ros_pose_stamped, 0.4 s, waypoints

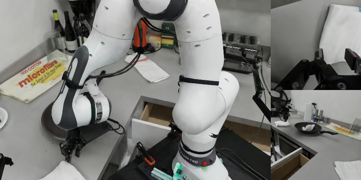R 317 323 316, -7 33 -94, -25 91 33, 45. Camera -261 488 1088, 60 -50 -62, -64 -77 0
pose: {position: {x: 0.3166, y: 0.3229, z: 0.3163}, orientation: {x: 0.129, y: -0.977, z: -0.168, w: 0.012}}
gripper: {position: 0.0445}

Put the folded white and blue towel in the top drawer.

pose: {position: {x: 0.3113, y: 0.3357, z: 0.3122}, orientation: {x: 0.109, y: -0.979, z: -0.170, w: 0.021}}
gripper: {position: 0.0450}
